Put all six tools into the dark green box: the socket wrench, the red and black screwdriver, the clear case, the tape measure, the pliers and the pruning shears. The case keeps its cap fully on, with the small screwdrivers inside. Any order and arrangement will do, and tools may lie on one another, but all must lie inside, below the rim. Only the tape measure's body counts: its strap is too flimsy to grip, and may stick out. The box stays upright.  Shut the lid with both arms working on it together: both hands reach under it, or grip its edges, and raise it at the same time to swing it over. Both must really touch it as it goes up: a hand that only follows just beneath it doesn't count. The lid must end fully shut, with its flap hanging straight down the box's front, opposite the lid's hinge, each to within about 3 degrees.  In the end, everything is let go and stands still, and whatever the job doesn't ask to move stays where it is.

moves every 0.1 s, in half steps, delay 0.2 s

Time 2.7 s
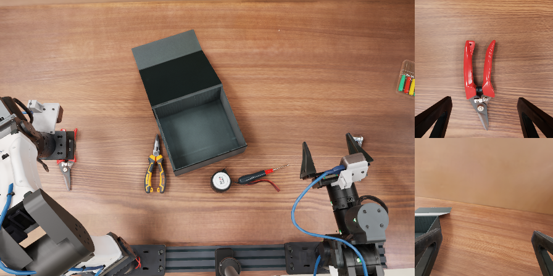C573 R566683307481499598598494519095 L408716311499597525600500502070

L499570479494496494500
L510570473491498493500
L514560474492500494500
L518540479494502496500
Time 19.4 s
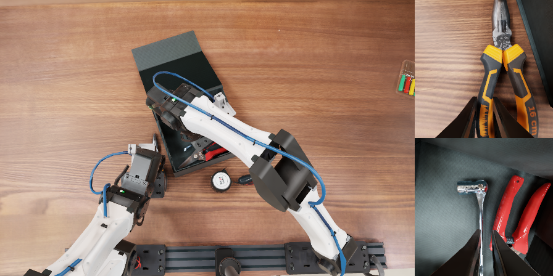C573 R500724321525596510557494418013 L462732295499591541600500502018

R528400520509490507511 L497500499498498501484
R583440536510484503511
R643480544504480494512 L498472501
R675490556504478492507 L498446501
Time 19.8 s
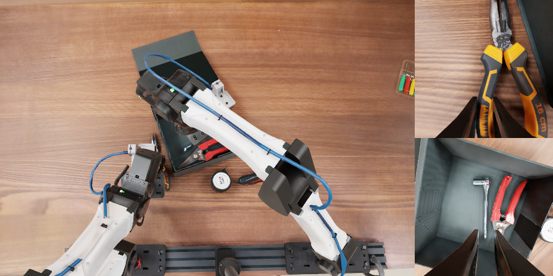C573 R500706321520597514559499420020 L462732295499591541600500502018

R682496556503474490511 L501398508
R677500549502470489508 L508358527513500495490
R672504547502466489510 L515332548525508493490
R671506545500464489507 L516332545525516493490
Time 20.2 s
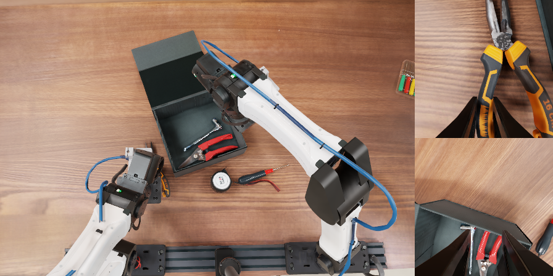C573 R526706330519596519563503422035 L460727289495595532600504502018

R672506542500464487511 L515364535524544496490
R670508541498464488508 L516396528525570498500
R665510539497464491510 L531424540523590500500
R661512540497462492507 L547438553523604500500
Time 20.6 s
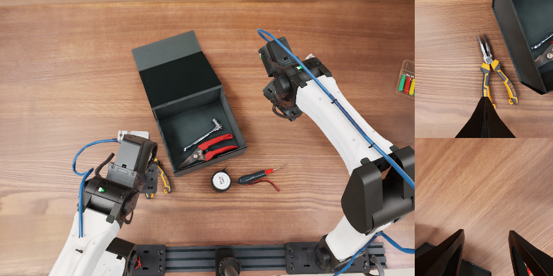C573 R555707339520595524570504428049 L461705295500591542600503494000

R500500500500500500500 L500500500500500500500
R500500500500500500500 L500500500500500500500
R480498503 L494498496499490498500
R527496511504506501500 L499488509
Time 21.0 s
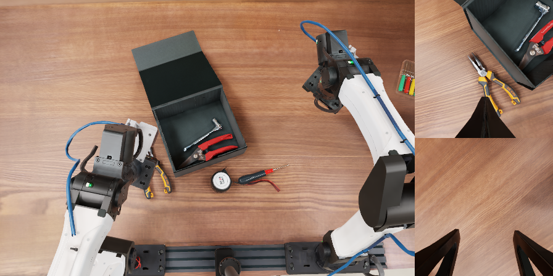C573 R574709344522594526575501433057 L462701299510589544595505468000

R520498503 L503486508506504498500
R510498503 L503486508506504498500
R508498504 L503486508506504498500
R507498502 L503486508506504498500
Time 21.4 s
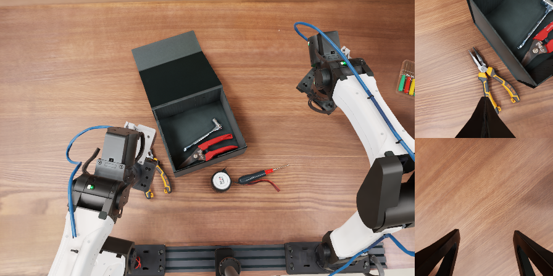C573 R573709344522594527573502432057 L462702298509590543596504471000

R528500507500496500500 L502488506504502499540
R547502513500492500500 L500488506504502499540
R586506520499488498507 L501504510501488496540
R607512525499482498507 L504520511495478491522
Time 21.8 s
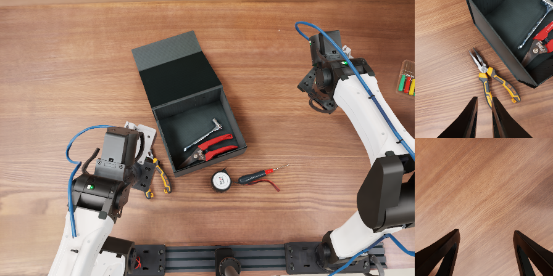C573 R576709345522594528573503432057 L462702298509590543595505470028

R625518529497474499510 L506550511485458486513
R632526531493470498507 L506578506477444483500
R632532538491464499509 L506600500471432483500
R631526551496462501506 L504608494466428482500
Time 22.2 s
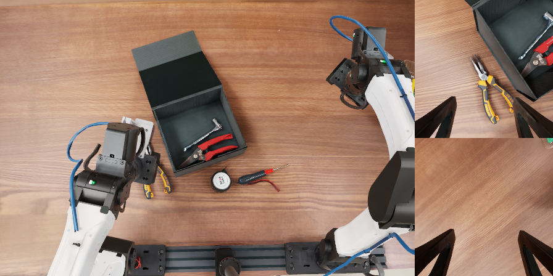C573 R596708349524592531575503434069 L463703302509589545598500480061

R628518556500462500508 L501594491471432485500
R631518557503462501506 L499580490474440488500
R631520557503462501509 L499566485482458492500
R630522555501462502506 L498558484489474498500
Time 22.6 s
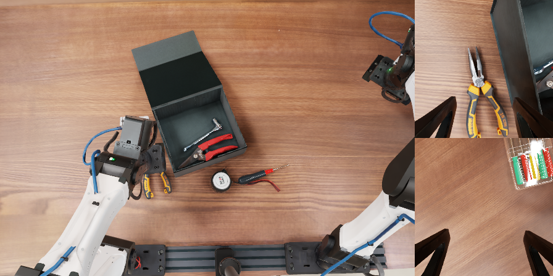C573 R622711354522592531581500442080 L464718305505594534599490512061

R619524549501464502508 L496542478490486501500
R609524548503464501505 L496530476491492503500
R578522540501470504500 L496522478492494503500
R555520534503474503500 L496520478492496503500
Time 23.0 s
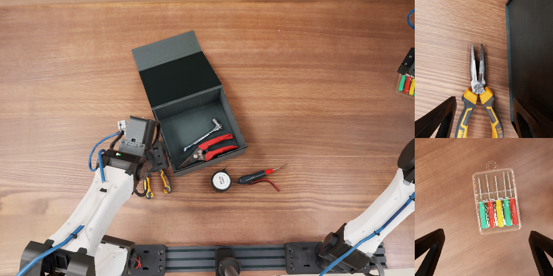C573 R646713361520592534588499452091 L464723305505595531596487525061

R525516523504482505500 L497520480493496505500
R502514518502486506500 L497520480493496505500
R492516513501490508500 L498516484495498504500
R491518512501492508500 L497510491
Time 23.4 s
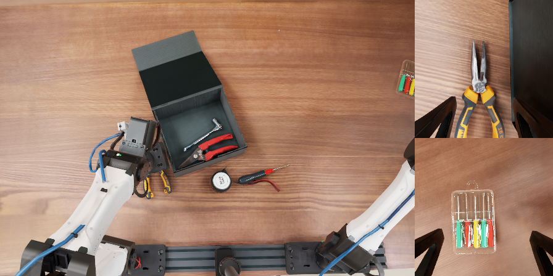C573 R657714364518591537592498460092 L464725304504595530596488526061

R491522510501494508500 L499504496
R492524507501496508500
R494520506500496506500
R497512503
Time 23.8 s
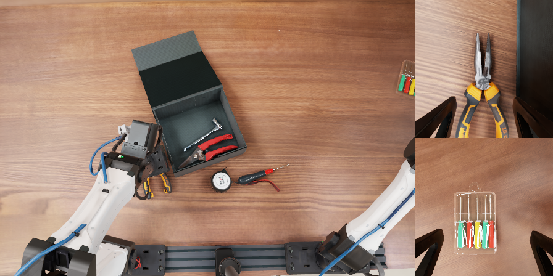C573 R657714365517591538593499462092 L464726303502596529596490527061

hold
R501496502
R501496502
R502496499
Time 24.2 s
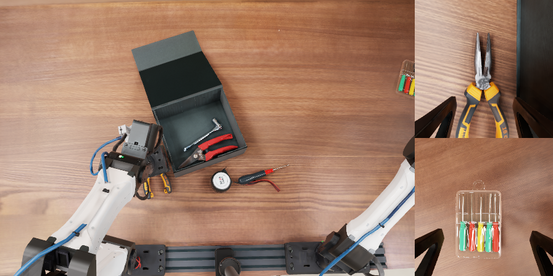C573 R656717365514592538593501464092 L464726303502596529596490527061

hold
hold
L501514497
L502526495
L501530491
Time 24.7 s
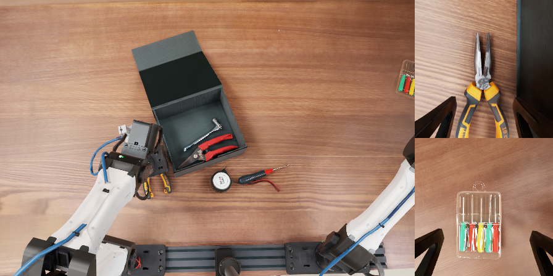C573 R656716366514591538593501464092 L464726303502596529596489527061

L500524494
L499510498
hold
hold
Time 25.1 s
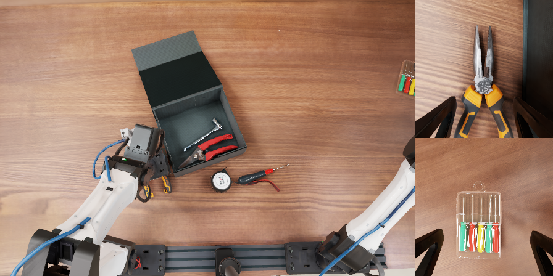C573 R656716366514591538593501464092 L464731302502596529596490526061

hold
L496506495497496499500
L494512489494494500500
L494512489494494500460
L496508495497496499460
L494504496498496501460
